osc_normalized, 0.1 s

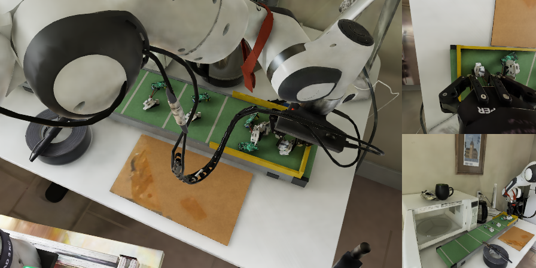R 427 -514 62, -8 13 -99, 12 99 12, 31. Camera -52 -413 818, 51 12 -85, 23 -97 0

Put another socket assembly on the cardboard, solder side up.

[0.003, -0.002, 0.115, 0.000, 0.000, 0.000, 1.00]
